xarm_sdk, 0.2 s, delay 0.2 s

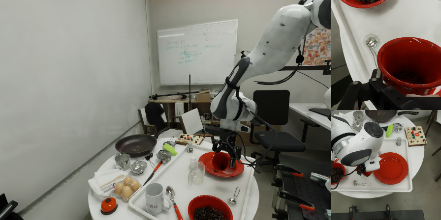R 432 19 136, 4 28 -96, 90 -43 -9, 81. Camera 315 732 595, 50 -83 -26, -86 -51 -5
arm.set_servo_cartesian([432.2, 19.0, 135.7, -174.7, -15.5, 63.0])
arm.set_gripper_position(765)

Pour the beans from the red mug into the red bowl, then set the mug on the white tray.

arm.set_servo_cartesian([415.0, 110.7, 149.7, -177.8, 0.7, 57.1])
arm.set_gripper_position(386)
